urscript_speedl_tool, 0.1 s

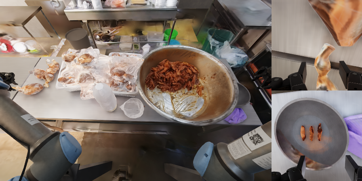R 777 603 397, -1 100 0, -13 0 -99, 61. L -1054 767 499, -17 98 11, 15 13 -98, 52. Camera 825, -1 86 51, 100 2 0

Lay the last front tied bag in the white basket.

speedl(in_tool([0.000, 0.000, 0.000, 0.00, 0.00, 0.00]), a=5) # right
rq_move(78) # right
speedl(in_tool([-0.001, 0.002, 0.045, 0.00, 0.00, 0.00]), a=5) # left
rq_move(116) # left
